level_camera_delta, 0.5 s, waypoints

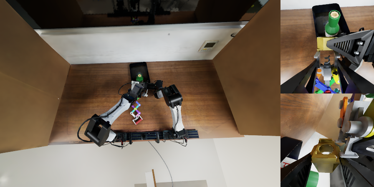R -32 794 395, -99 -8 10, 2 -85 -53, 61. L -46 773 333, 4 76 64, 100 -1 -4, 46. Camera 910, -1 93 37, 100 1 0

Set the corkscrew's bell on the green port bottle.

R500495499501501500459 L501499499500502500454
